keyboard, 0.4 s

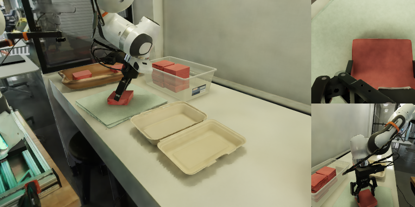R -176 377 840, -47 88 7, 15 0 99, 88. Camera 409, -2 45 89, 100 5 0

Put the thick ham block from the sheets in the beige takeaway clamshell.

> f2 k2 l13
